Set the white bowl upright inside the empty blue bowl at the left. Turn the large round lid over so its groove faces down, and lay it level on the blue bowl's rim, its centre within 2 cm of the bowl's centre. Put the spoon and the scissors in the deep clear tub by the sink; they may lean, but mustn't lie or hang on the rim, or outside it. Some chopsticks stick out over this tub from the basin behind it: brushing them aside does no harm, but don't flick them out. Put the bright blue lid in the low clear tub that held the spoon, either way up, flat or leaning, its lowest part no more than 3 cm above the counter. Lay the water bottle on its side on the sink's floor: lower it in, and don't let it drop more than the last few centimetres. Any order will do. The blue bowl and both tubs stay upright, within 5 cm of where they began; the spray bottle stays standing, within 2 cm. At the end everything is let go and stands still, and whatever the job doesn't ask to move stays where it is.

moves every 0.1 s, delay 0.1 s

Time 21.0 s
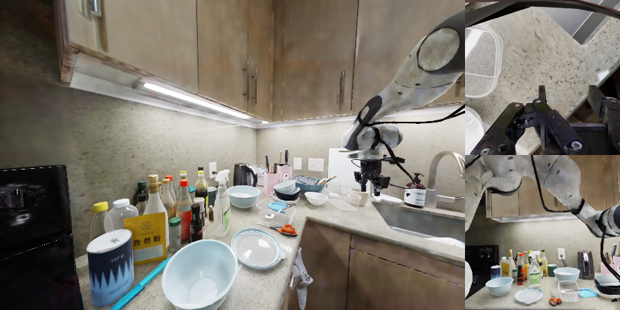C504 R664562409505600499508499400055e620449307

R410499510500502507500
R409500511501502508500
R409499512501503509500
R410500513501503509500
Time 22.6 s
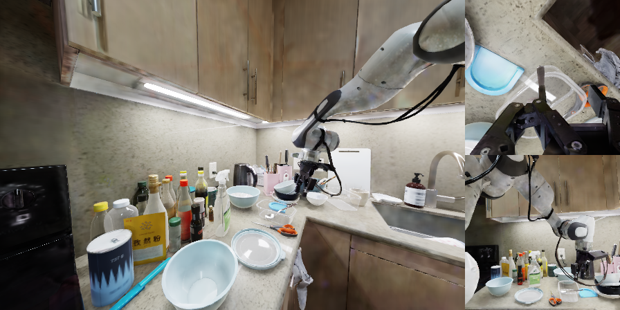C504 R586565413478598497509500400055e608451307

R499500512500503499500
R499501510
R500502508
R501502505
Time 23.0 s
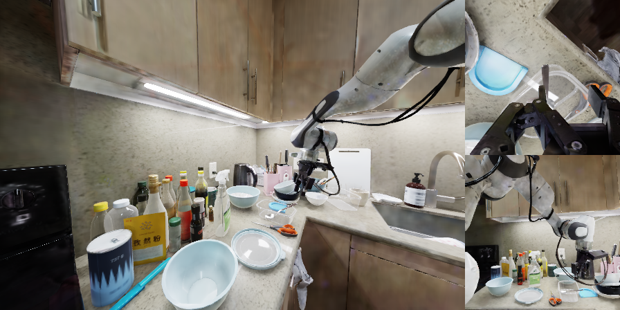C504 R585565415479598498507500400055e607452308

R502501502
hold
R501498499
R500498498
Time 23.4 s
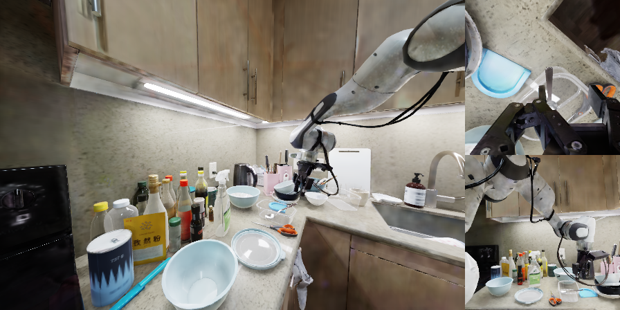C504 R586566416479598498507499400055e606453309

R499498498
R499498498
R499499498
R499499498
R499499498
R499499498
R499501500500498500500
R499503502500497500500
R499508508501494500500
R500513513501491500500
R499523515501491500500
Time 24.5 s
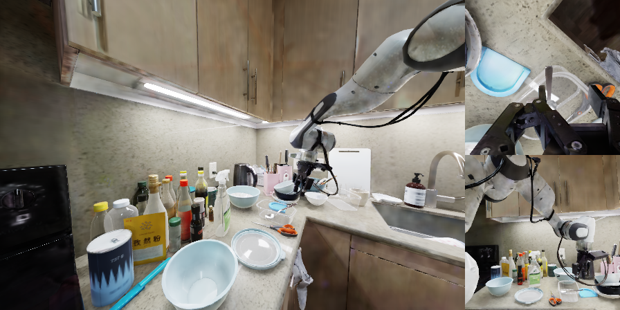C504 R585566417479598498510500400055e606453310

R498533514500493500500
R496539512500495499500
R495540510501496499500
R496537510502497499500
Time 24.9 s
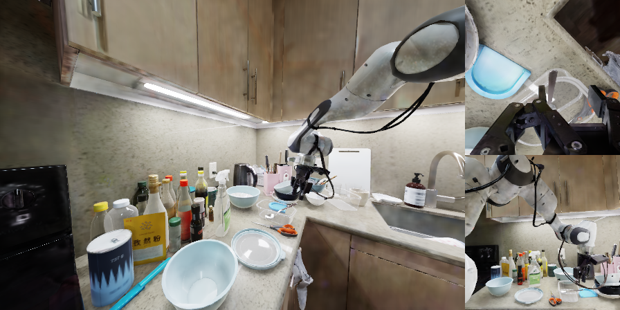C504 R583574417479598495514498401055e604456313

R496533510502498499500
R498526510502498499500
R500520510502498499500
R501514510503498499500
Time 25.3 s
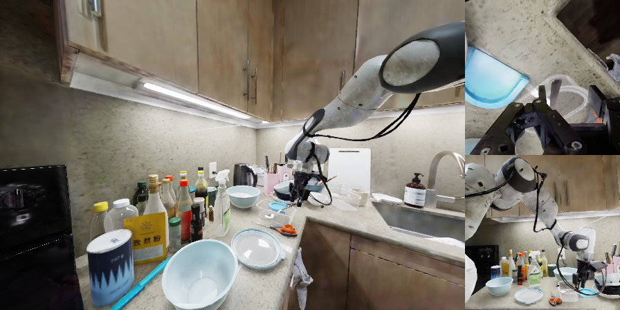C504 R582582417479598494514497401055e603459316

R502510510503498500500
R502507510503498500500
R503506509503498500500
R503506509503498499500
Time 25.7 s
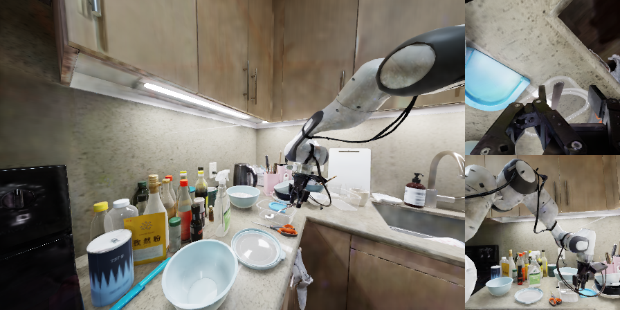C504 R582582418479598495514498401055e602460317

R502507509503498499500
R502506507
R501505505
R501503503
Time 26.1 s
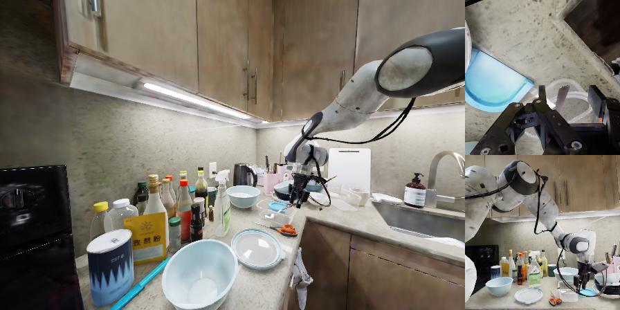C504 R582584419480598497516500401055e602461318

hold
hold
hold
hold
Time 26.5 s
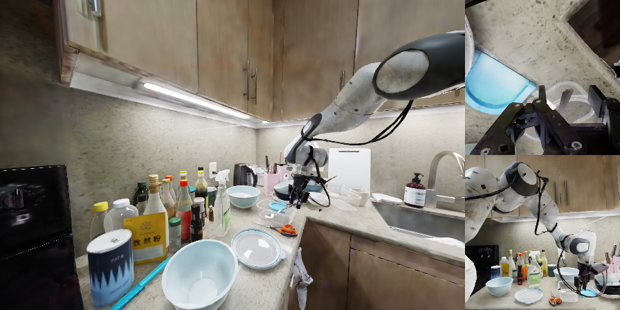C504 R582584420480598497516500401055e602462318

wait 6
R500499498499501500460
R500499498499501500460
R500499498499501500460
R500499498499501500460
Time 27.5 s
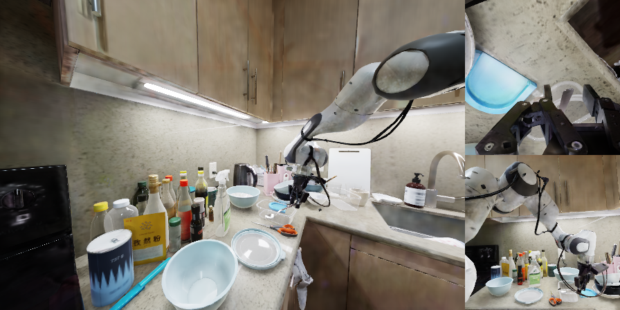C504 R582584420480598497516500401034e602462318

R500499498499501500466
R500499498499501500474
R501494499499502500484
R502489499499502500487
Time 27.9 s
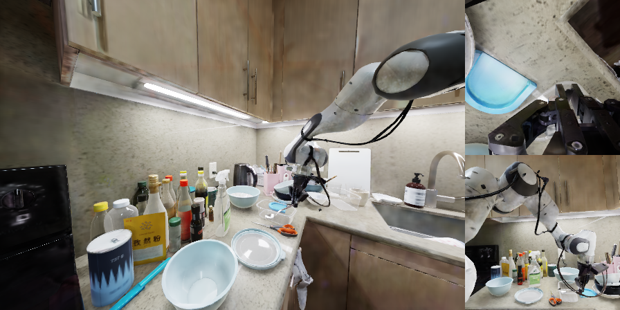C504 R582584420480598497516500401013e602461318

R504474499500505500487
R507460500500507500487
R515444500500512500490
R522433499499515499490
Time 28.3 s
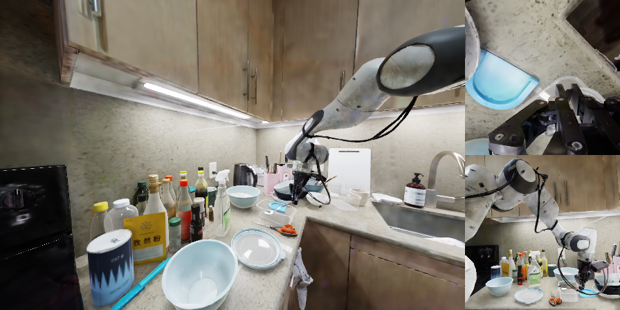C504 R583577421478598498509500400013e604458315

R538436498499523498490
R550445496499528497490
R566456495498535497490
R575464493498540497490
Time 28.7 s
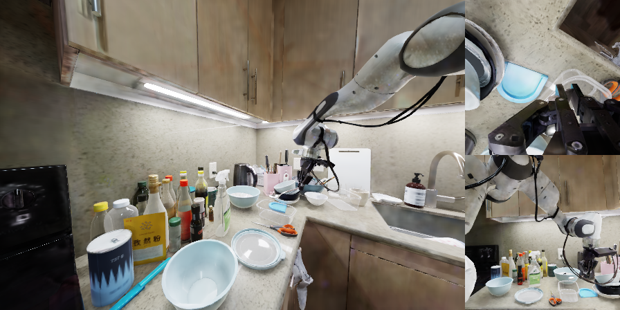C504 R596558424479598504483500402013e610452310

R580469493497543497490
R581471494497545497490
R579478498496546497490
R577484502496547496490
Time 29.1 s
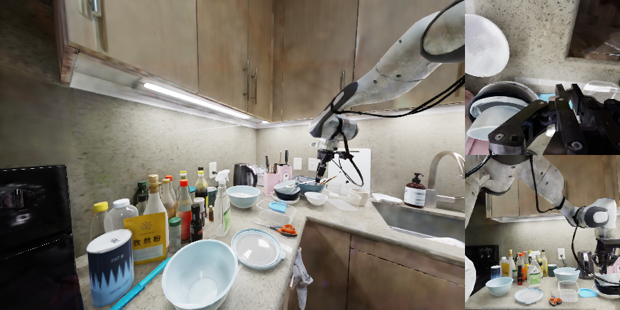C504 R620549425484598510441499419013e616449306

R576494508494548496490
R575501515493549496490
R576507522492550495490
R577512529492551494490
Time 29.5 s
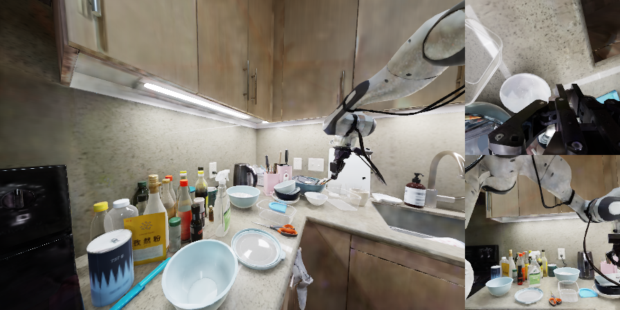C504 R643547426490599511409495458013e619450309

R569515531492547494490
R563516532493543494490
R547513528494532495490
R534509523495523495490
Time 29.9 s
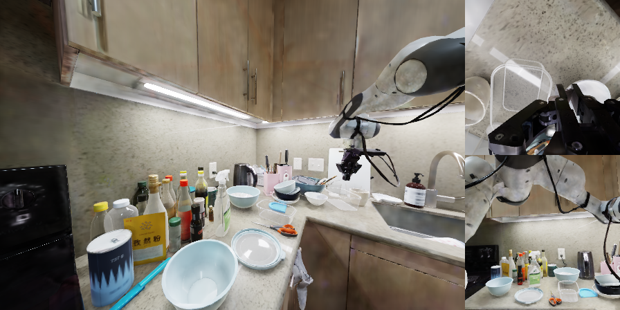C504 R662551432496600507400496502013e619457319

R519504518497513496490
R510501513498507497490
R504498510499503497490
R503498507
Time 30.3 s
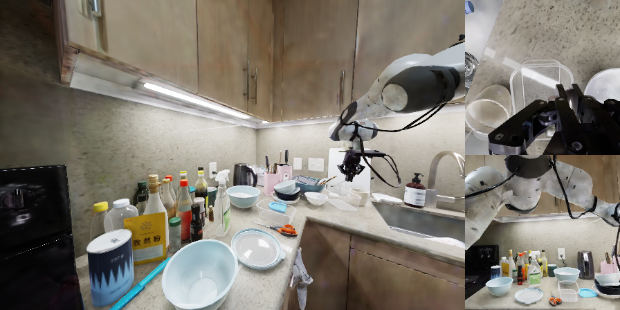C504 R666553435498600505401498513013e620462324

R503498506
R503499505
R503499504
R502500503
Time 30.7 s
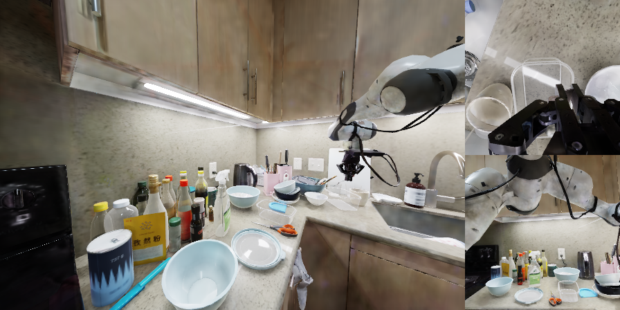C504 R667552436499600505401499513013e620463325

hold
hold
hold
R498499499
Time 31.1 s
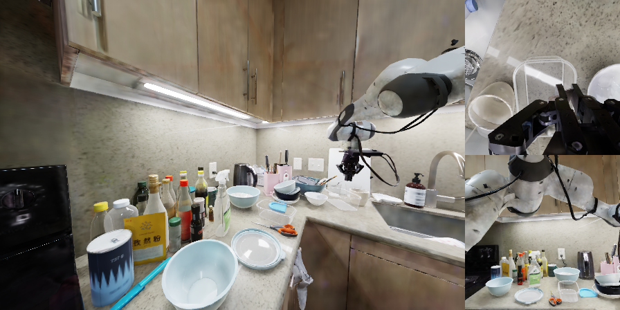C504 R667553437501600505401500514013e619464326

R498499499
hold
hold
hold
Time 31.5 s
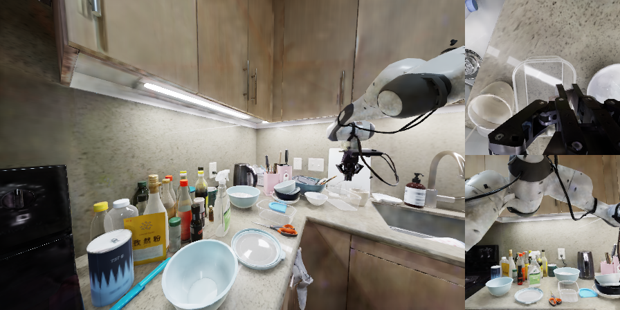C504 R667552437501600505401500513013e619464326

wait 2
R500506499
R501512500
R502528503500499501490
R502543506
R504554509501497501490
R506559511502496500490
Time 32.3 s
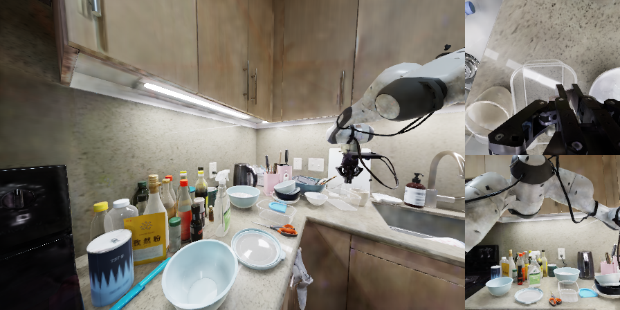C504 R666560437500600503401500514013e619467328

R507553510502496500490
R506544508502496500490
R504530507502497501490
R503519507503497501490
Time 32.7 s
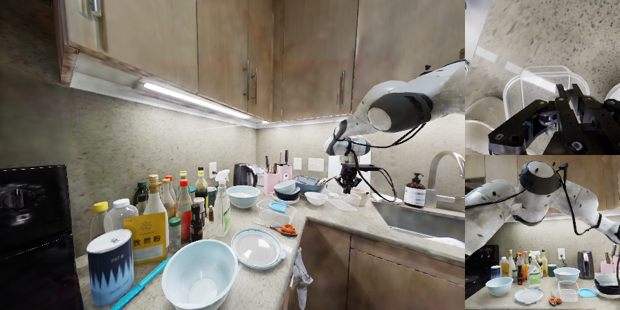C504 R668575438501600502401501513013e619472332

R502510507503497501490
R502505507503497501490
R502504506503497501490
R502503506503497501490
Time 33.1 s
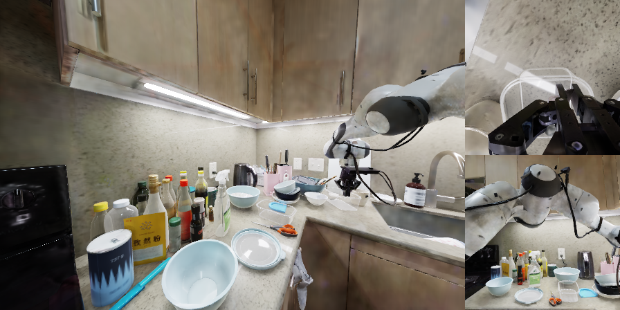C504 R668576438501600502401501513013e619474333

R502503506503497501490
R502503506503497501490
R502503504502498501490
R501502502
hold
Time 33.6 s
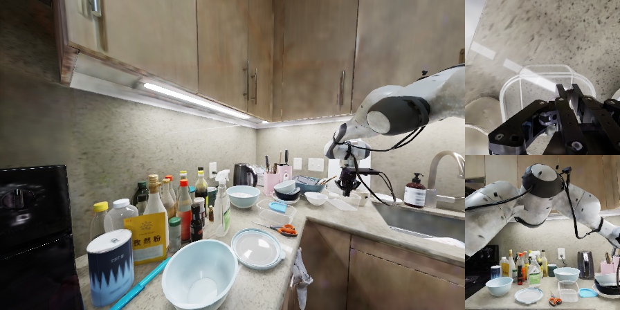C504 R668577440501600504401500511013e620474334

hold
hold
hold
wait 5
R500499500500500500527
